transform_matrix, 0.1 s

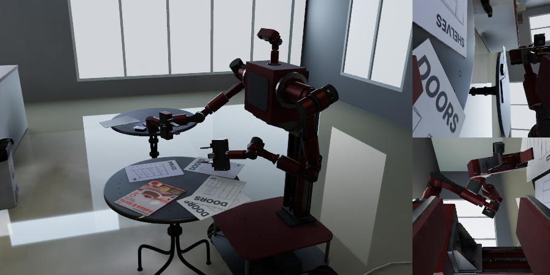R 461 -258 192, -36 93 1, 0 1 -100, 40. L 384 -15 118, 59 -78 -23, -2 -29 96, 68. Camera 988 1677 873, -32 -88 -34, -94 34 0
right matrix: 0.933 -0.004 -0.359 0.461 0.359 0.009 0.933 -0.258 -0.001 -1.000 0.010 0.192; gripper: 0.040
left matrix: 0.809 -0.016 0.587 0.384 0.557 -0.294 -0.776 -0.015 0.185 0.956 -0.229 0.118; gripper: 0.068

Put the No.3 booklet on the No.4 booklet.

left matrix: 0.763 0.052 0.645 0.323 0.642 -0.179 -0.745 -0.004 0.077 0.982 -0.170 0.116
